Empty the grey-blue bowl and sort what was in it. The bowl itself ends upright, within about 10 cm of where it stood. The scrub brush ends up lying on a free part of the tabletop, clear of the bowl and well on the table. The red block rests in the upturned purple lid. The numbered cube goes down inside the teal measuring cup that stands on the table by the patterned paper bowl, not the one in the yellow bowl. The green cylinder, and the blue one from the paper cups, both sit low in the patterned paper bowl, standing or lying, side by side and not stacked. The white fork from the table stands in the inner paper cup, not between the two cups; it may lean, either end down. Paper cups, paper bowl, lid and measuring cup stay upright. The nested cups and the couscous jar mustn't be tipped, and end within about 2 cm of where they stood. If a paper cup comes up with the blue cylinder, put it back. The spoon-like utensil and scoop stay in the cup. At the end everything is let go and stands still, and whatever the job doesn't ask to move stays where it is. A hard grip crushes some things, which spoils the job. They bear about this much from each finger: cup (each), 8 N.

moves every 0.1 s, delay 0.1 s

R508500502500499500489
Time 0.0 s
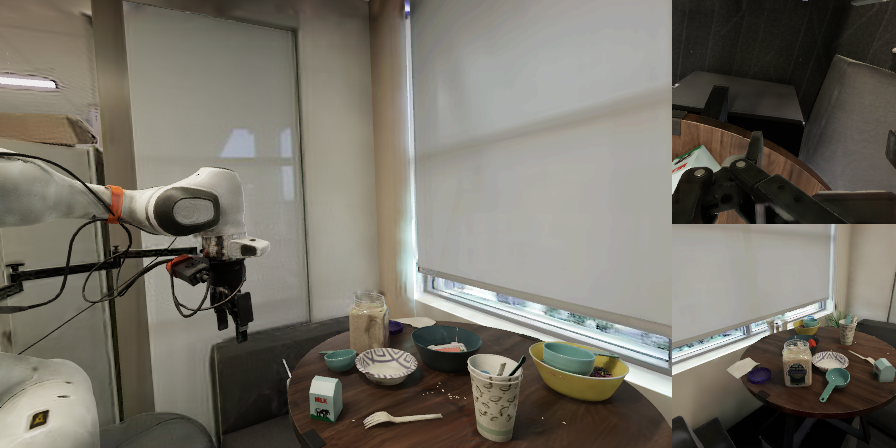C503 R447566419501600504433498574088e363501329

R515499503500499500489
R527500506499497499491
R538499508498495498500
R545499509497493498500
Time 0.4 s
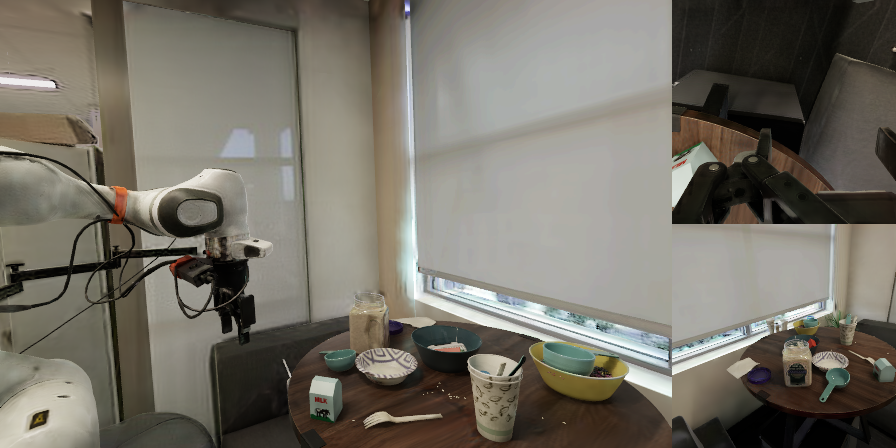C503 R450567420502600504432498574077e365499331

R549500510497493499500
R550500511497492499500
R550500511496492499500
R550500511496492498500
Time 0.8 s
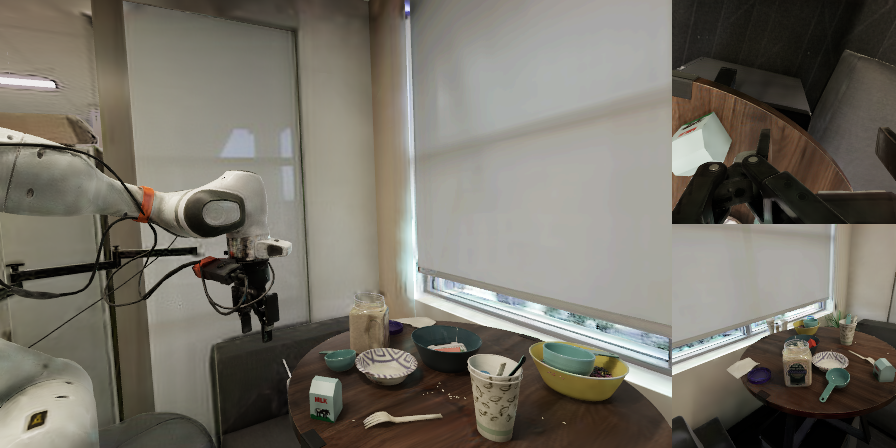C503 R461568422503600502428501569077e373494337

R550500511496491498500
R549500511496491498500
R549500511496491498500
R549501512496491498500
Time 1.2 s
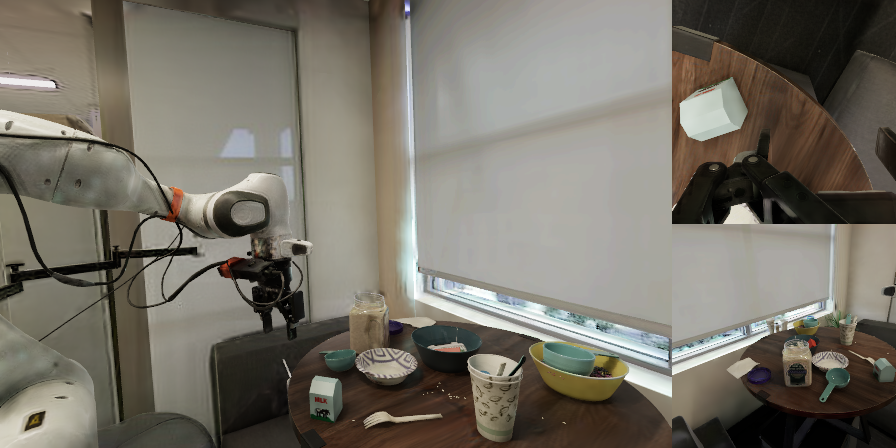C503 R472569426505600499423504563077e382489344

R550501512496491498500
R550501512496491499500
R550501512496491499500
R550501513496491499500
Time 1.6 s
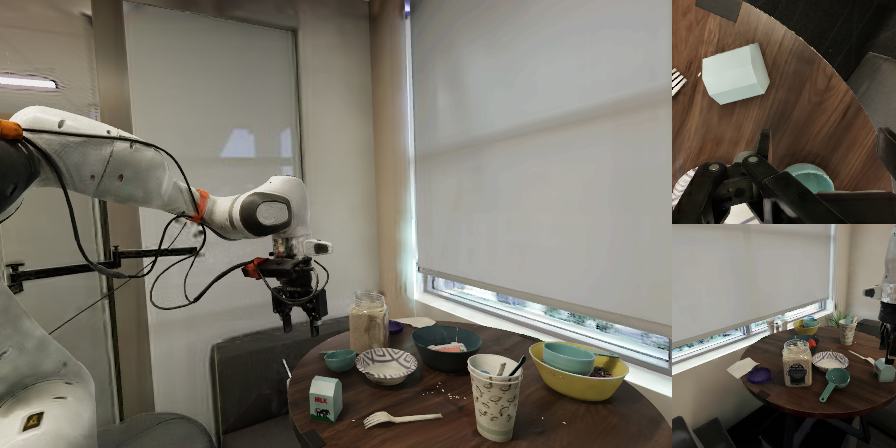C503 R484570429506600496418507557077e392486352

R550501513496491498500
R550501513496491498500
R550502513497491498500
R551502512497491498500
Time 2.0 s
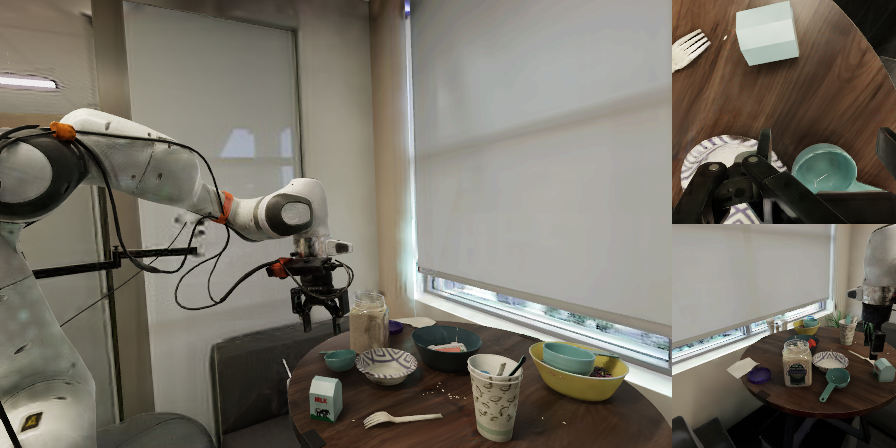C503 R495571433508599493414510550077e401485359

R551502512497492498500
R551502512496492499500
R550501513496492499500
R550502513496492499500
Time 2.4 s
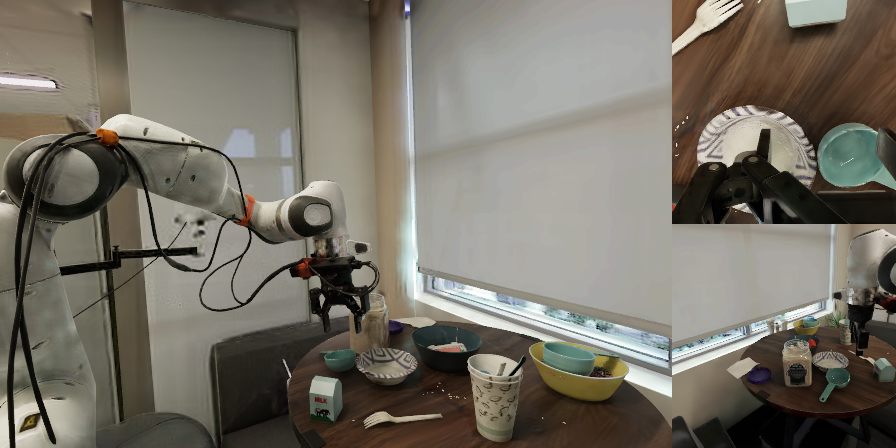C503 R507572436510599491411512543077e411486365

R549502512496493499500
R549502511497494499500
R549501510498496500500
R549501509498498500500
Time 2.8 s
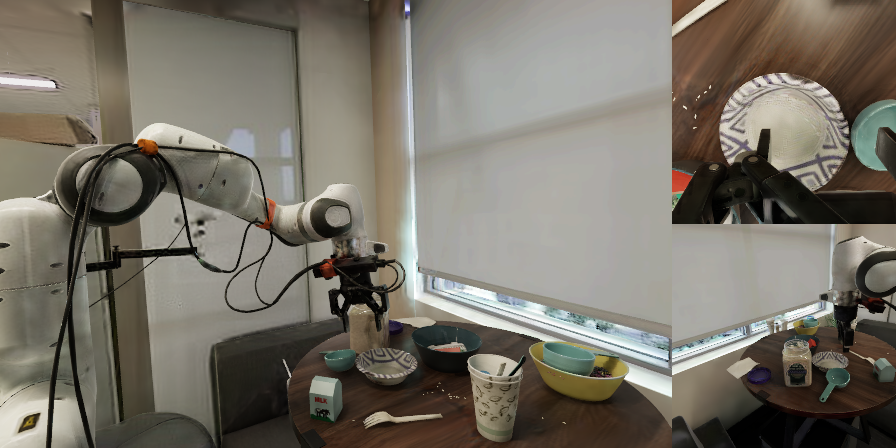C503 R519574441511599490408514538077e421488371

R548501509
R547502509
R546502509498498501500
R546502508498498501500
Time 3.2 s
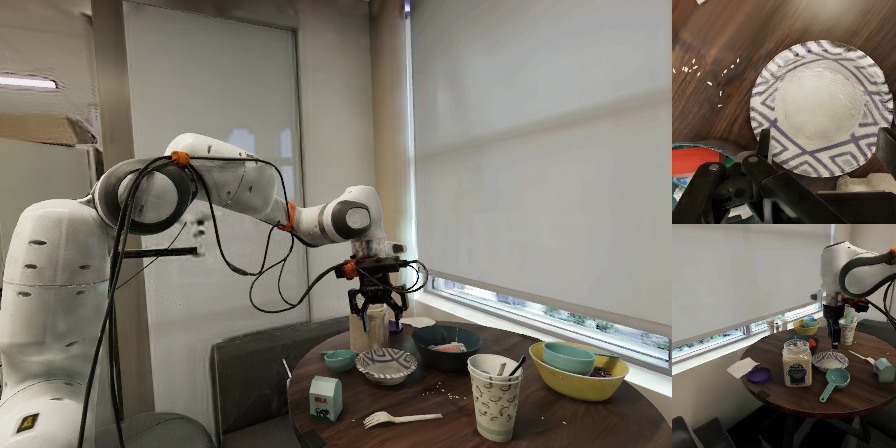C503 R531575444512599491408515537077e430492377

R547502508497499501500
R547502507497499501500
R547502508497499501500
R547503508
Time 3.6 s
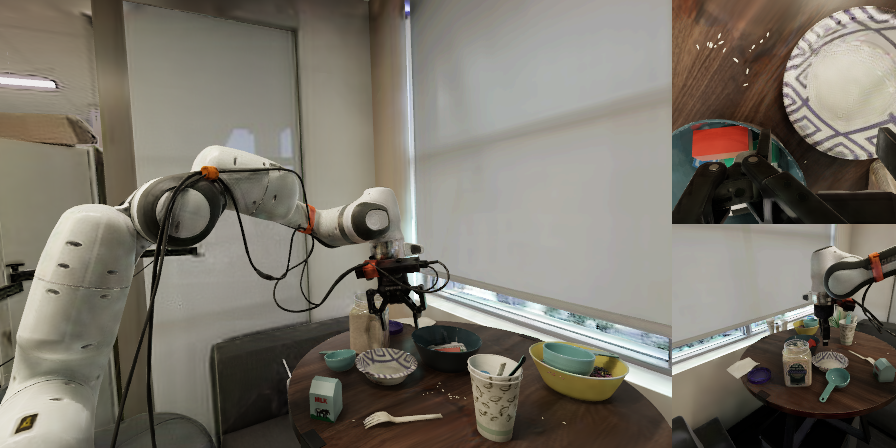C503 R543576447512599490408515537077e439498382

R545503507
R536502505
R532502503
R528501502
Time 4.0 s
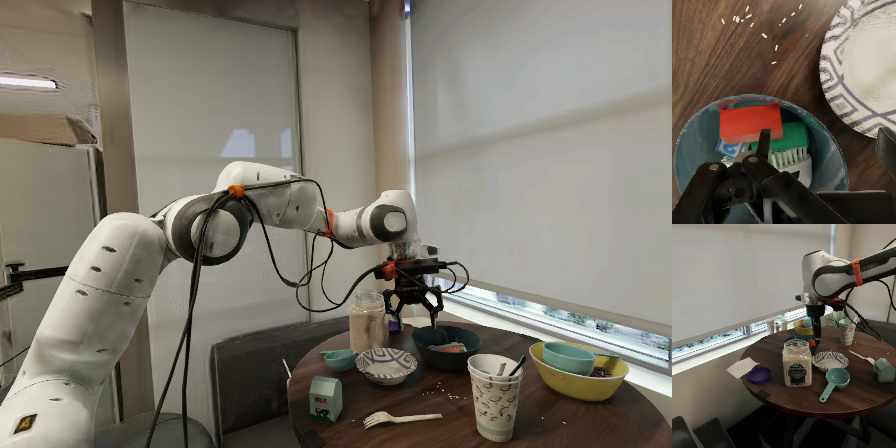C503 R553578450512599490408515537077e448505387

R525500501
R522500500
R519500499
R514499498
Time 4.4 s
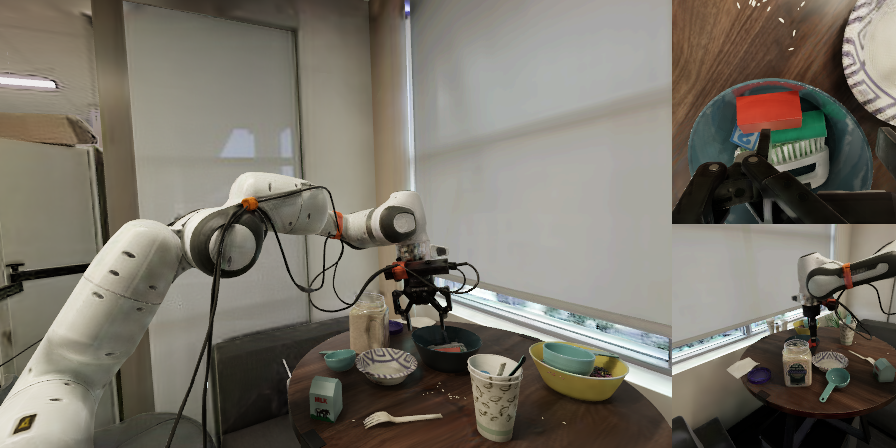C503 R559579451512599490408515537077e452510390

R513500497
R512501497
R512503496
R512504496
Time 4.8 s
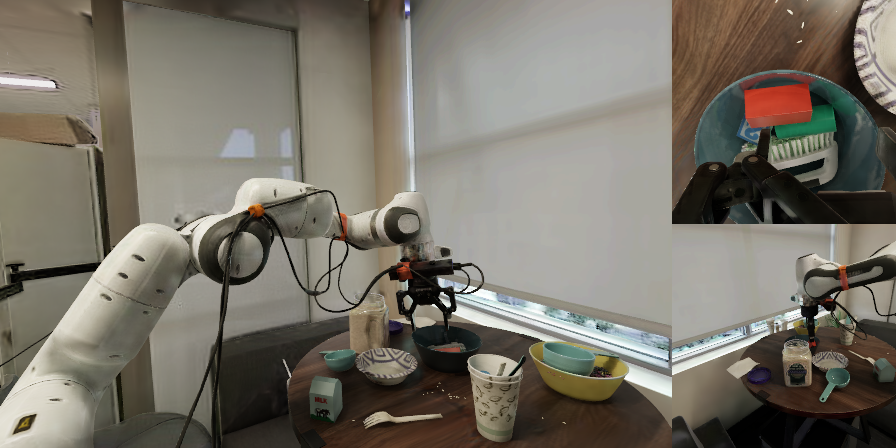C503 R561579452512599490408515537077e455513391

R510503495
R508501495
R506499495
R504498495
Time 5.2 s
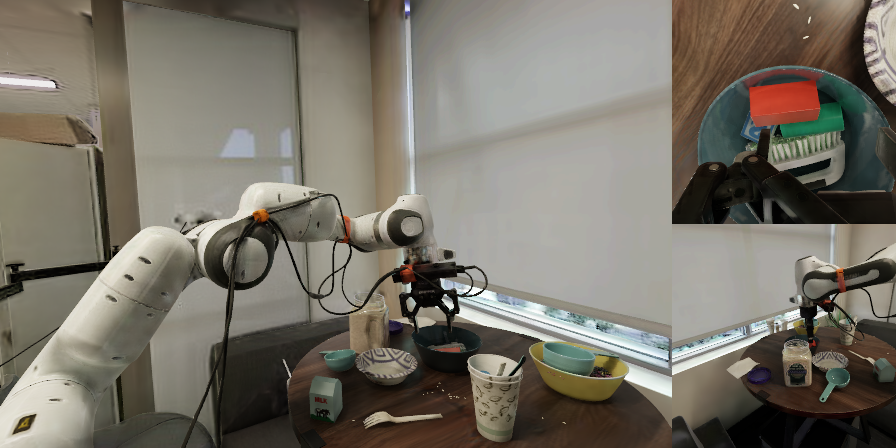C503 R563581452512599490408515537077e456515392

R504497494
R503498494
R503498495
R503500497
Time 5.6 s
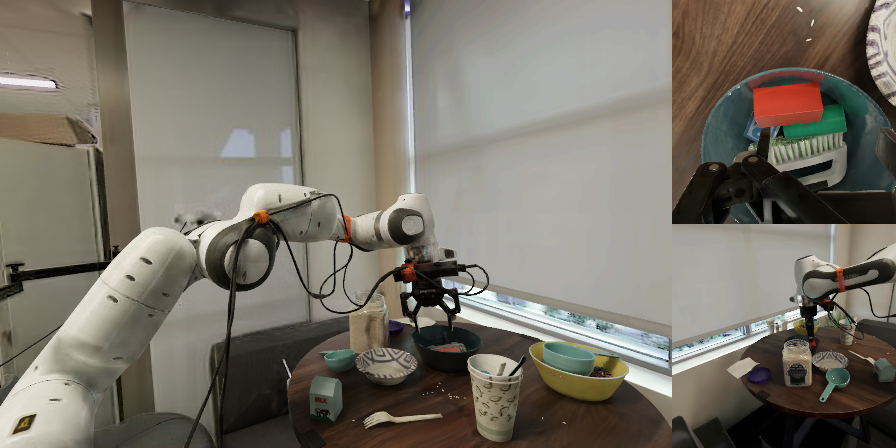C503 R564580452512599489408515536077e457515392

R502500499
hold
hold
hold
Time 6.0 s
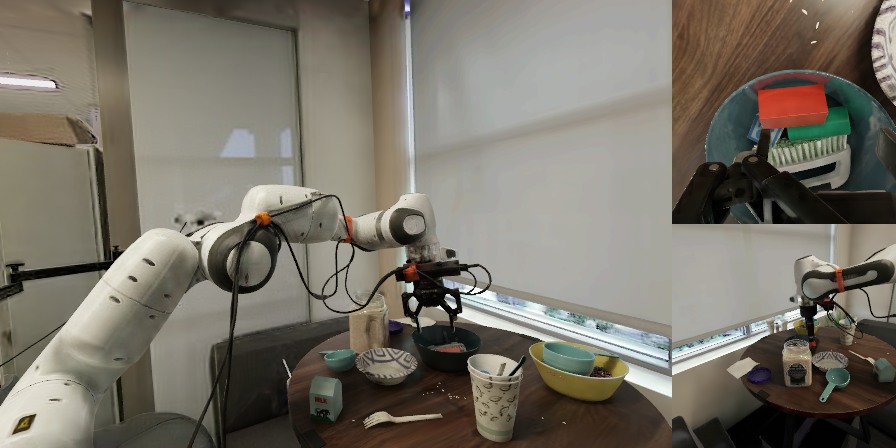C503 R564580451511599488408515536077e457516392

hold
hold
R506504497500498500500
R512508494500496499500
R516515492499496499500
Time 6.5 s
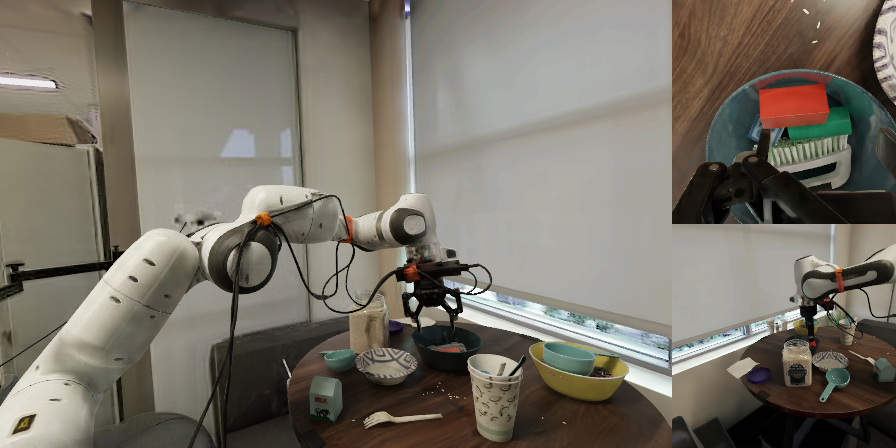C503 R565580451511599488407515535077e458517392

R517519493500496499500
R515517497501497498500
R512516500501498498500
R510514502
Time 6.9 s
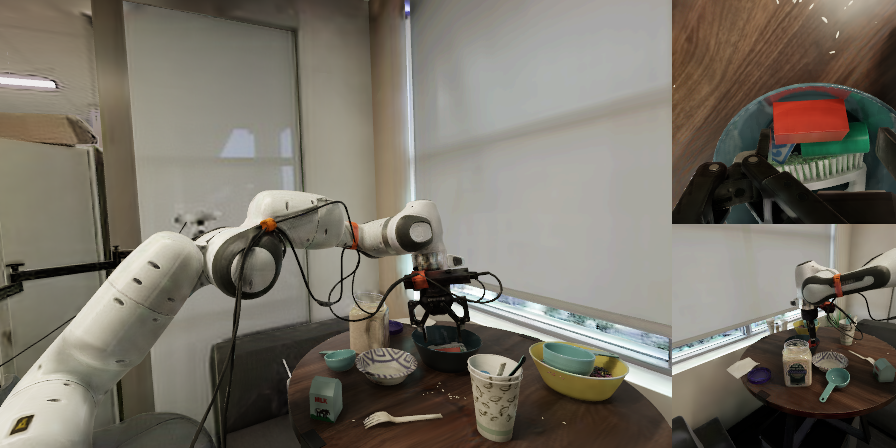C503 R568585448511599487406515532077e460519392

R508513503
R507512503502499497500
R507510502502500497500
R506510501
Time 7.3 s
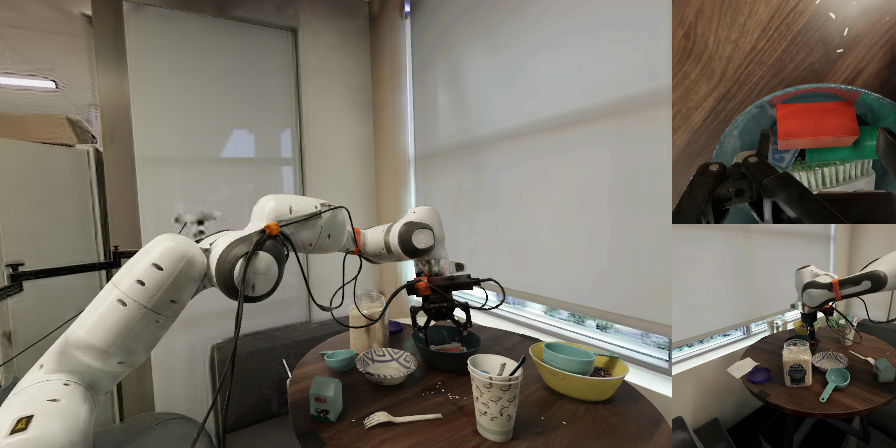C503 R569588448511598487406515531077e461520392

R504510500
R504512499
R503510500
R502508500
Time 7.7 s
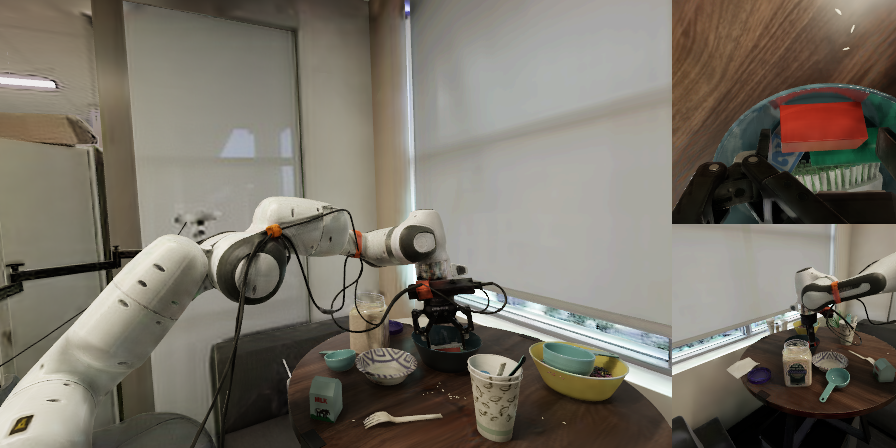C503 R570591448511598487406515531077e461521392

R502505500
R501504500501500498460
R501503500501500498460
R501503501501500498460
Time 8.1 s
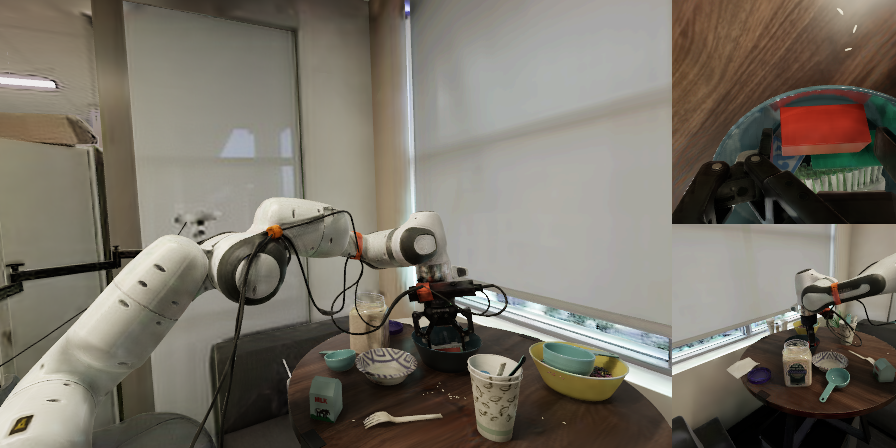C503 R570592448512598487406515531070e461521392

R500502500501500499460
R499502499501500499460
R498502499501500500460
R498502499501500500460
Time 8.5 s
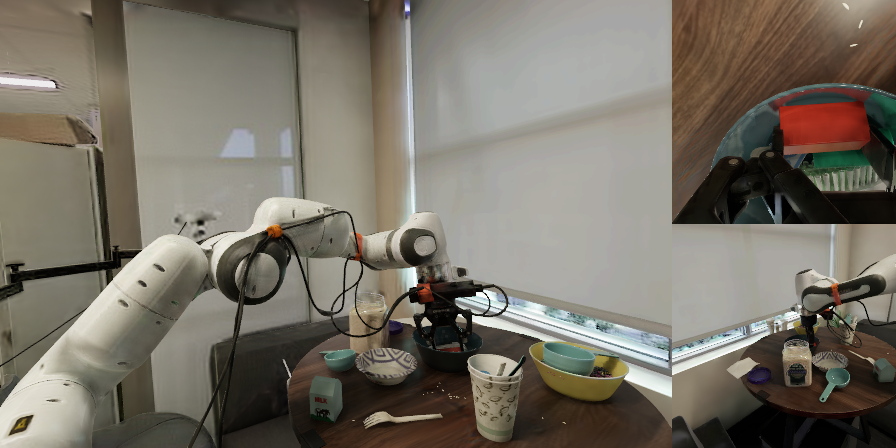C503 R571592448513598488406516531061e461521392

R497502499
R497502499
R497502499
R497502499
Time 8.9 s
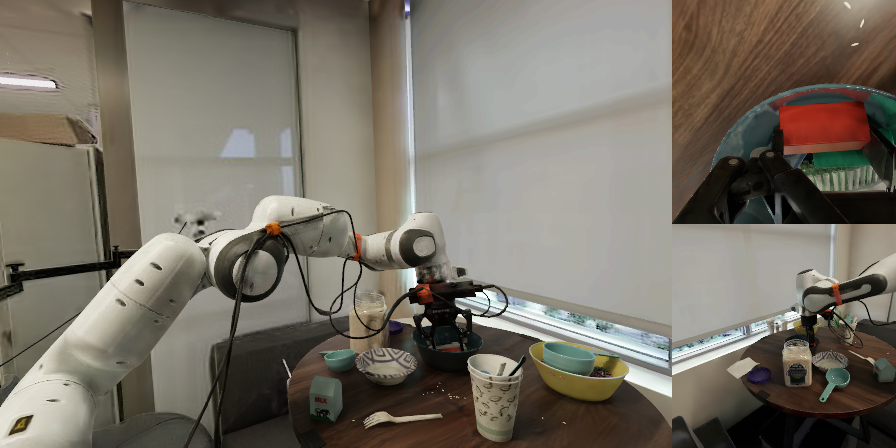C503 R571592448514598488406517530061e460520392

R497502499
R497502499
R498502500
R498502500
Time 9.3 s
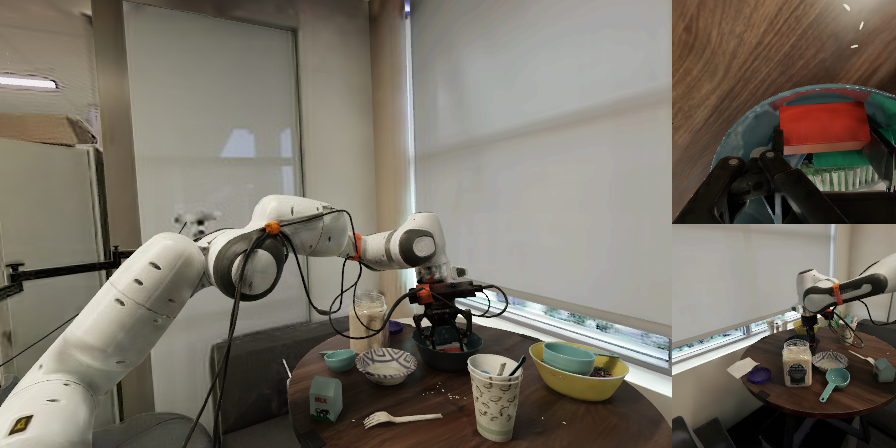C503 R571592448514598488406517531061e460519391

R498502500
R498502500
R498502500
R498502500
R497491501
R495480502
R493470503
R492461505500502501490
R492459514501505498490
R494461524502508495490
R494467534502512493490
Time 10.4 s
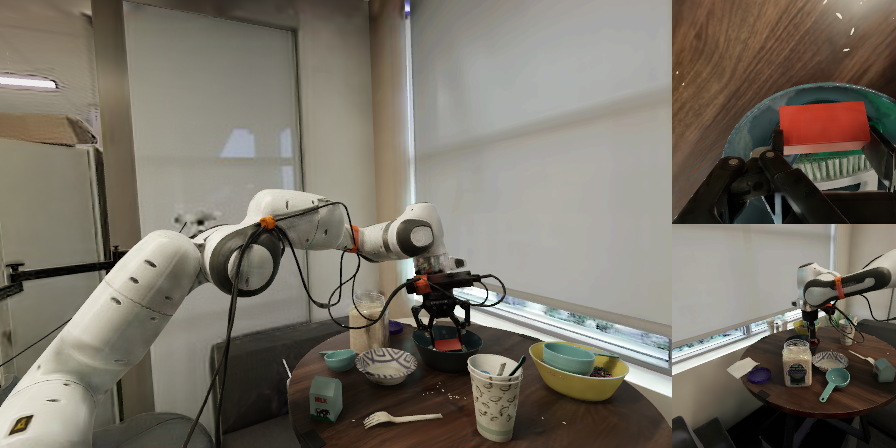C503 R570585448515598488407518533061e459517391

R494471539502514491490
R496474540502515490490
R498475539502516489490
R500476539503516488490
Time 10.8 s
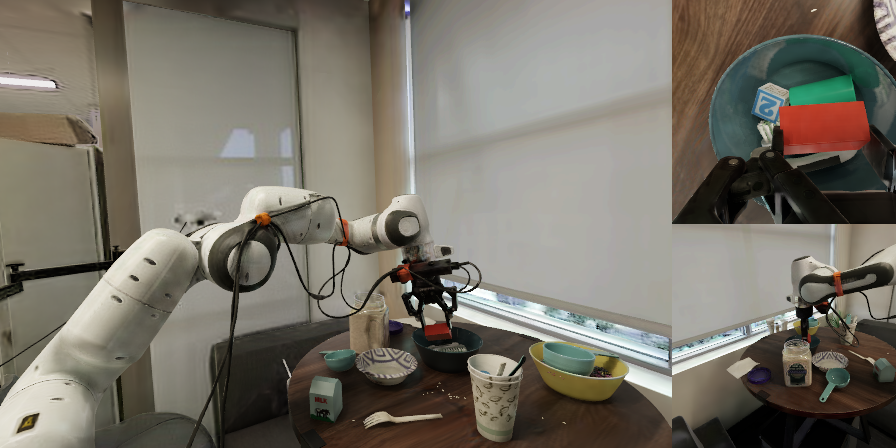C503 R566579458520597490413522545061e456516394

R502477540504517486490
R503478541504517486490
R502479542505517485490
R501480543506517485490
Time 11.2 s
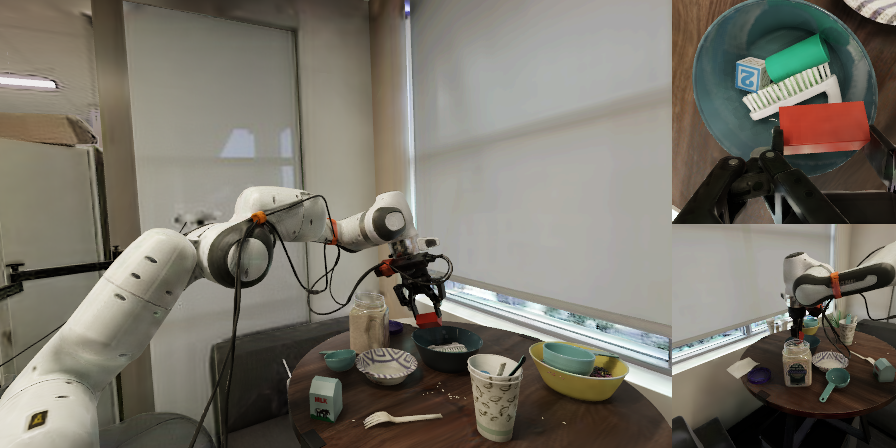C503 R564575469528595490425528559061e453516398

R501481544506516485490
R499483544506516485490
R498484544507516485490
R497485545508517485490
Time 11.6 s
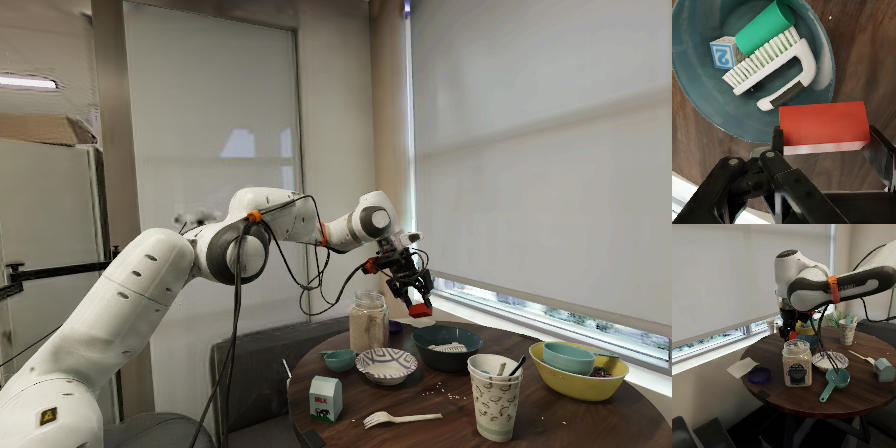C503 R561572479537592491439532572061e449517403

R497486545508516485490
R496487544509516485490
R495488545509516485490
R493489545510516485490
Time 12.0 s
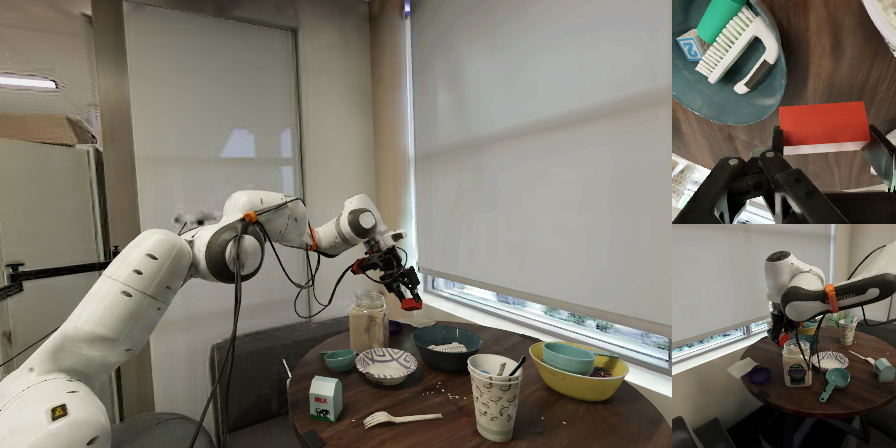C503 R558571490546588491455532584061e446518407

R492490545510515485490
R491492545510515485490
R490493545511514485490
R489496544511514484490
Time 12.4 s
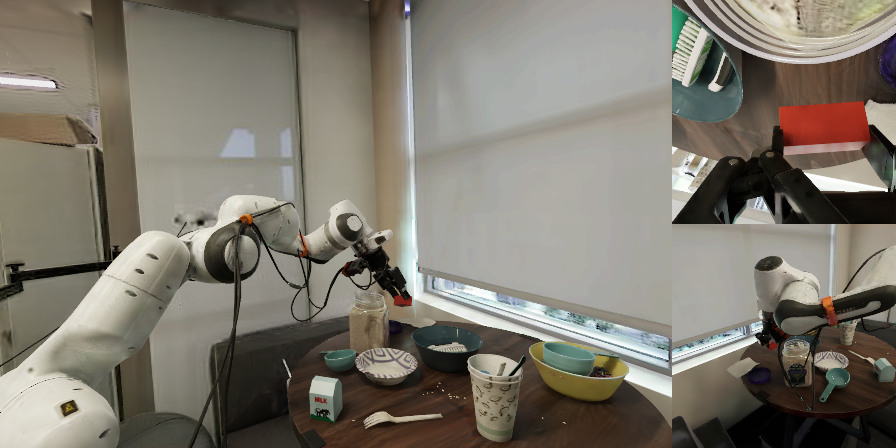C503 R553571501554583492472527592061e442519412

R488498543511513484490
R486503541512513485490
R485507539512512486490
R486512534512512486490
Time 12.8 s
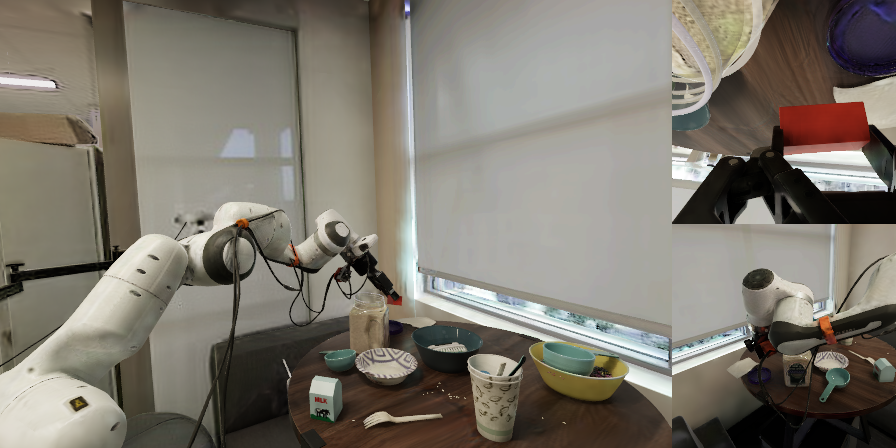C503 R548574511563577493488518598061e438522416

R488515530511511486490
R492509523508508489490
R495509518508506490490
R497506515508505491490
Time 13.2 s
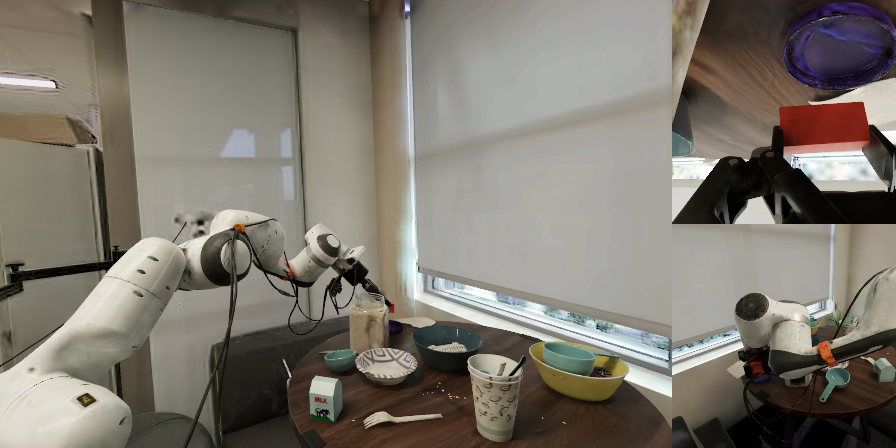C503 R545581517569572493500509600061e435524420

R498506513507505491490
R497505513506504492490
R497503513505503493490
R497500513504502494490
